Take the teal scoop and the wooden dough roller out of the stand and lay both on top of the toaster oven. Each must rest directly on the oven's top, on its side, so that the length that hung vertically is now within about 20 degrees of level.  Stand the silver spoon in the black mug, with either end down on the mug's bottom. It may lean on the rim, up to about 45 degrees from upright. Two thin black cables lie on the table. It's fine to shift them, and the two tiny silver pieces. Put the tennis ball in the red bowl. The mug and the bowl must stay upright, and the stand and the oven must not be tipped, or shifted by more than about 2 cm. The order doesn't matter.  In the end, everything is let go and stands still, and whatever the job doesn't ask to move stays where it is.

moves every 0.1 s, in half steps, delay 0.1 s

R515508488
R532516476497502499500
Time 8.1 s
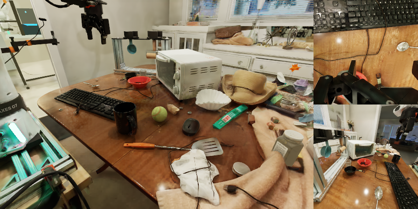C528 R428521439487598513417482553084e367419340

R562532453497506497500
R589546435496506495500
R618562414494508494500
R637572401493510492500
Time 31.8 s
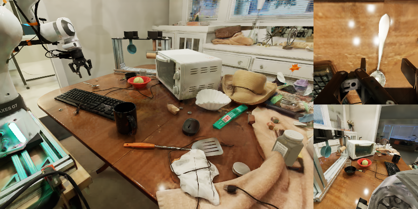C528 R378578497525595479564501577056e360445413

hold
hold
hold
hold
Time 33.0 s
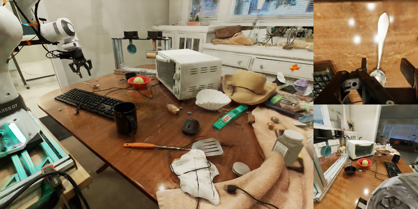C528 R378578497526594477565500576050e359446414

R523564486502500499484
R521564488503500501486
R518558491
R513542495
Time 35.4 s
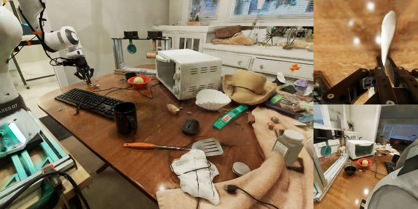C528 R382589494526594478565500576009e360449417

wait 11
R501486497
R501470497
R512434479501496504491
R522398460501492510491
R543378419505482521491
R561370383509476533491
R573376353515470541491
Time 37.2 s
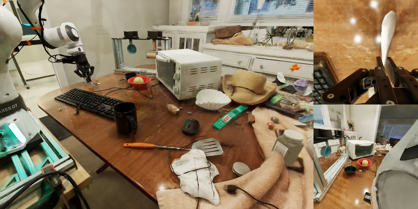C528 R386582488523595477560504580009e363443411

R576388337517468547491
R570398331519468548491
R562404332520468550491
R559408337522468550491
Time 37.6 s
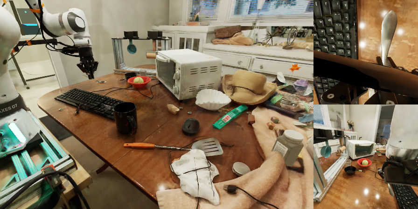C528 R401570465506598481545514588009e376427391

R557412344524468549491
R558416346523470547491
R556418347521470548491
R557420348519470548491
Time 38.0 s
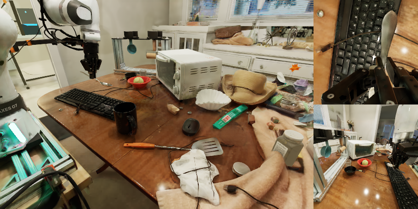C528 R412562443489598485529517594009e384419369

R558422352519470548491
R563426353519470546491
R569432353519470542491
R575436353517470541491
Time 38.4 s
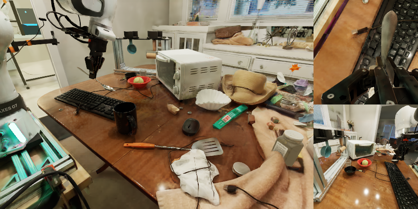C528 R424553414466593488508516598009e387419348

R582438354517470541491
R591440355514470540491
R597444353511470538491
R592454370507472532491
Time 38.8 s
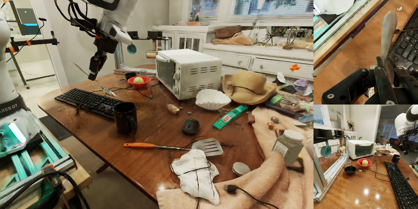C528 R434545390448585489491507599009e388419342

R587462385503474527491
R577468405500476523491
R570472416499480522491
R553478447497486516491
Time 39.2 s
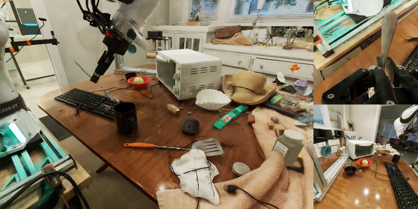C528 R443541372439578486478500598009e392419350

R540482475497494510491
R527484499
R520484508
R517482511
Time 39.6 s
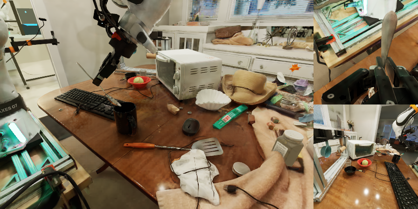C528 R447541365436574481473501596009e396420360

R515480514
R515482512
R511488507
R505496502
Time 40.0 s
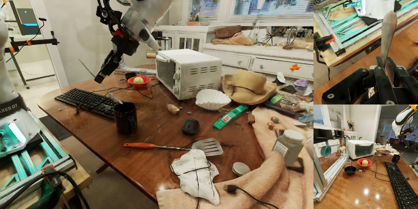C528 R449539367435574482474500596009e396421362

hold
R498504501
R498504501
R498502501
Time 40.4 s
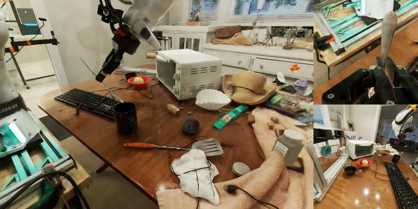C528 R450538367435574483474500597009e397421362

hold
hold
hold
R504512501501500502491
R510522503499500504491
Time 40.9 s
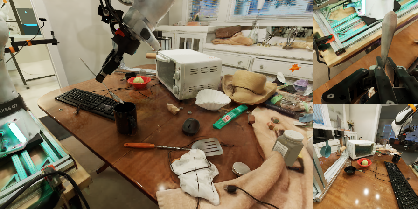C528 R449539367435574482474500597009e397421364

R525548506498500511491
R540570505493498515491
R553590500488498521491
R558604496483496525491
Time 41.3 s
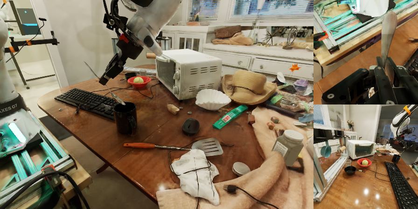C528 R451543370432572486476496597009e401425374

R553602494485496524491
R549594493486496522491
R538570493493496515491
R530546496495498510491
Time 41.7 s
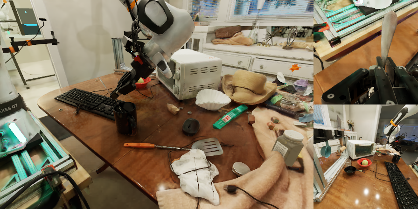C528 R457557370426564480474500597009e414439393

R521522499
R513506502
R509498501
R504496501
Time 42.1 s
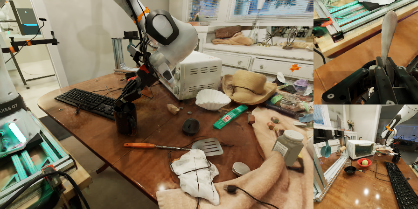C528 R460562370425561477472501596009e419446398

R504498499503504501517
R502500499503504501517
R502500499503504501517
R501498502503502501508
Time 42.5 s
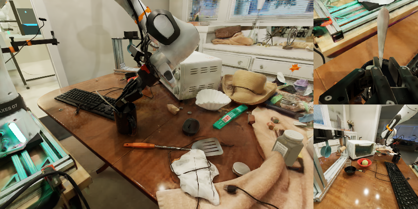C528 R461562370424561478473501596022e420447398

hold
R499498504
R497498503
R496498501
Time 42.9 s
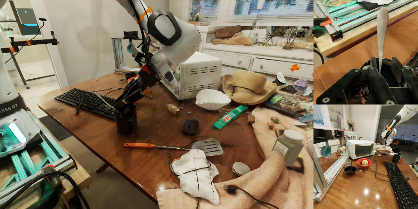C528 R461562370424561479473500596026e421447397

hold
hold
R497498497
R497500497
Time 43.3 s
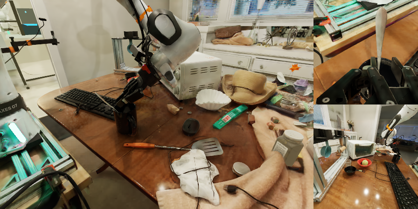C528 R461562370424561480473499596026e421446396

R497500497
R497500497
R497500497
R497500497
R508486499
R520474503
R542442511
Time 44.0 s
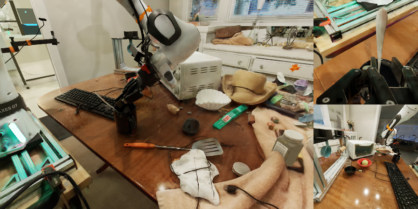C528 R461562370423561479473499596026e421446396

R565416517
R565400553505496490509
R556396586513490483509
R524406629522482473506
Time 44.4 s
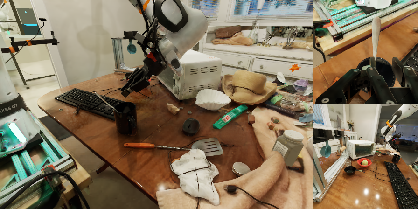C528 R467551374425563480472497596031e419443394

R493416661529476468500
R473428681533472463510
R462440687538470459510
R456448683540470458510
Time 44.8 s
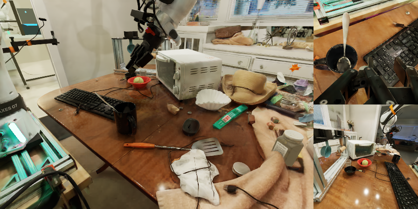C528 R469539393435574482462490592034e410434390

R454450677542472458500
R456450675542472458511
R458450674543472459511
R458450676541472460508
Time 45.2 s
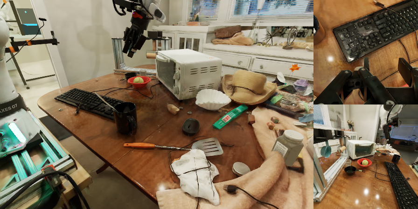C528 R463529425457590491443481580051e396424377

R461450677541472460500
R463452677539472461510
R465454678539472461510
R467456677538472459511
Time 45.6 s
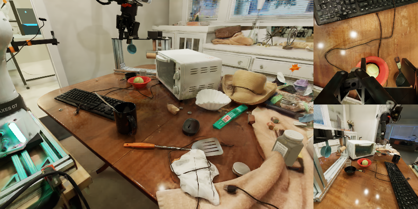C528 R457519453475597506428477566060e390420369

R468458679538472459500
R468458679538470459511
R468458681537470460511
R471458682537468460510
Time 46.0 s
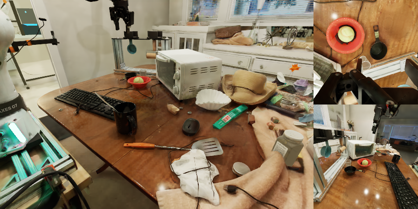C528 R450510480493597525416481551070e387420369

R477456686536466458500
R483460693536466458507
R487466702536466458507
R498496698528472465506
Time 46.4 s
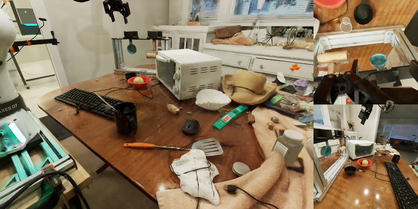C528 R444499505506589544407489535081e385421374

R511524693520478472500
R524544659512486481500
R531552629505490485500
R531544587503494490500
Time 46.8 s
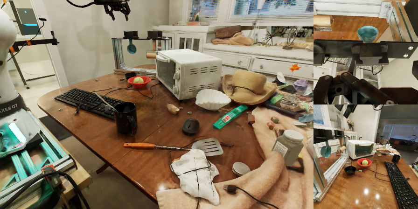C528 R442499527511583554403496525084e384425387

R527530558502496493500
R520518539502496493500
R514512529502494495500
R509514526502494495500
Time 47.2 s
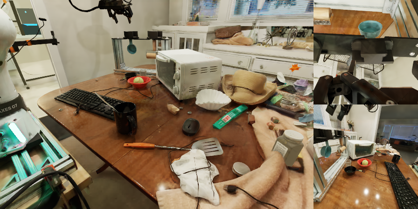C528 R444501533513583555403498525084e385429394

R508518523501494496500
R507518521
R506516517
R505508513
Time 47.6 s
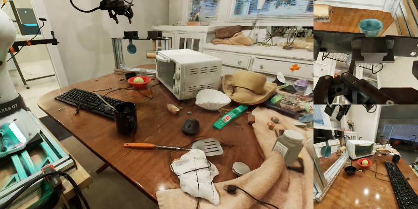C528 R445503535513582555403499523084e385430396

R502502506
R500496500
R499494496
R498494494
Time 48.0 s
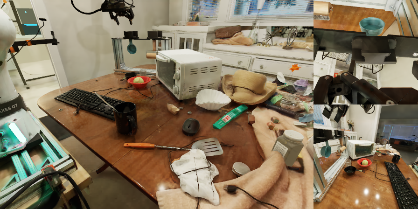C528 R446504537513582555403501523084e385431398

R498496494
R496498495
R496498495
R495498493
R495498493
R495500493
R495502493
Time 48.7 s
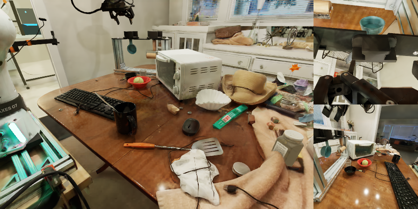C528 R446503537514582556403501523084e385431398

R495504493
R497504492
R498504494
R499502496
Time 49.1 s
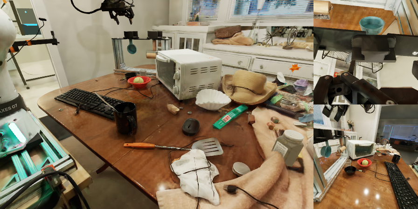C528 R446503536513582556403500523084e385431397

hold
hold
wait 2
R503512508506500498500
R507522513510500499500
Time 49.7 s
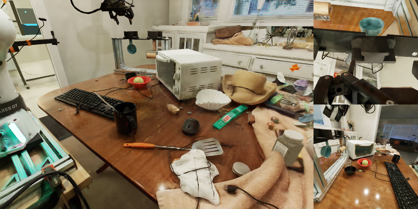C528 R445503536513582555403500523084e385430397

R514548529521502495500
R523570541529502492500
R527580548526504489500
R531580551519504489500
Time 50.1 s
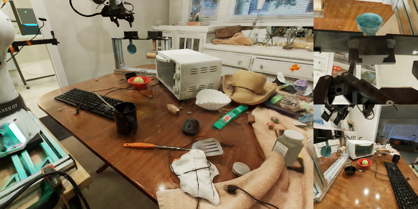C528 R445507538513577562403498522084e386431398

R528562549512504492500
R526542548508502493500
R523518541507502495500
R521504535505500496500
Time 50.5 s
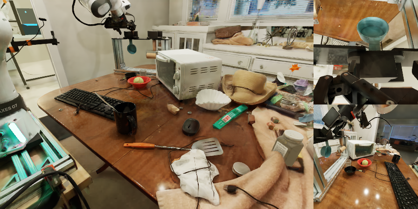C528 R447519542515573567403499524084e388436404

R519498529505500496494
R516498526505500496494
R515502524503500497489
R514504523503502497494
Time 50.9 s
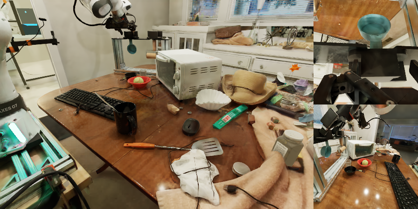C528 R448518544515572567403499523078e389437405

R514506521503502497460
R510506516503502497460
R508504510501500497460
R502500506499500498460
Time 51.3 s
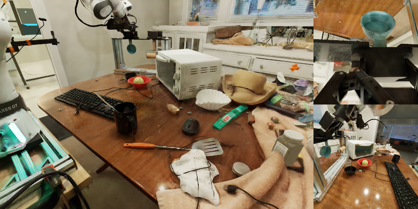C528 R449519546517571568403500524058e389439407

R494488496500500500460
R488474489500500500460
R471462453495496498460
R454452417492494494490
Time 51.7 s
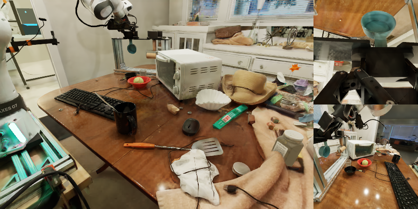C528 R449519547517571569403500524057e389439407

R470446366468476482490
R491446325448462472490
R536448303434456468490
R574450296431456467490
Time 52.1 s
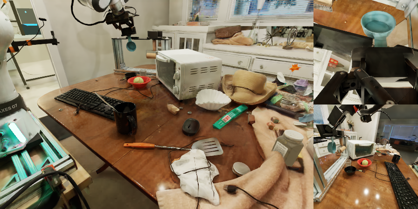C528 R449512536518578561402516508057e387432399

R607458311437460471490
R626466335444464473490
R641476359452466477490
R653480376454470478490
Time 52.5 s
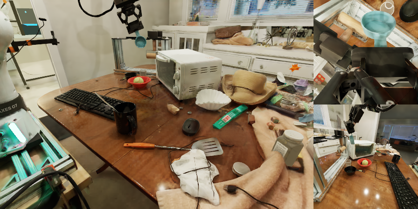C528 R466505512522589540407531481057e389426389

R658490383451468475490
R661498384448464472490
R657514381439460466490
R654526378434456462490
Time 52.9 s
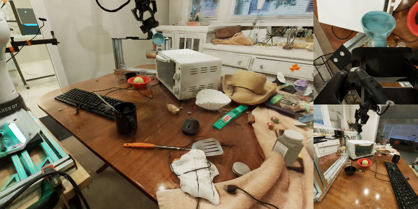C528 R490503495529592524418537457057e394428389

R646540372426450458490
R636548367423448455490
R624554365420446454490
R614558366421444451490
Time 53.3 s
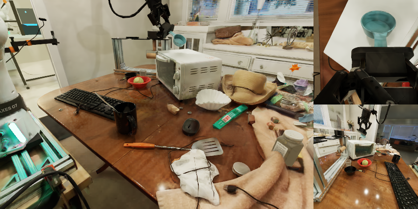C528 R512509477546589501442531425057e398431393

R599568372426444454490
R587578374430446457490
R555588404450460471490
R527596433468474482490
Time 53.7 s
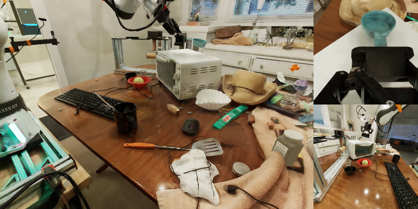C528 R530520460569571486473508404057e401435397

R506576462486488490490
R495552479495498493490
R493522486
R493502486505504496490
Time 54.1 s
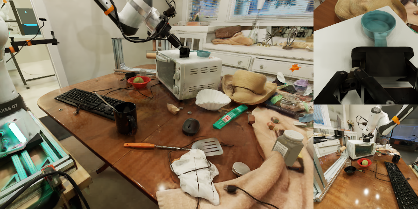C528 R533533456573567485483497402057e403439401

R493496486505504496527
R494496483505504496527
R495496480505506496527
R495496480505506496521
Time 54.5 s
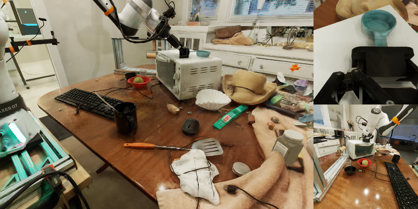C528 R533533456574566486483497401068e403439402

R492498484504506499512
R491500486
R491500493
R492496494
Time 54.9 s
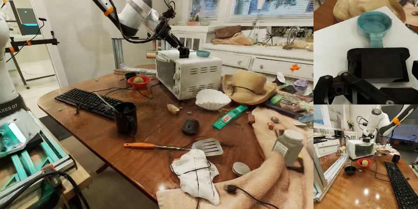C528 R533533454574565485481499402084e402439402

R495496498
R495494498
R497496499
hold
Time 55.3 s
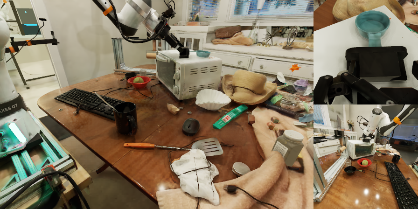C528 R532533454574566485481500402084e402438401

hold
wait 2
R492490503
R484476503
R461444510
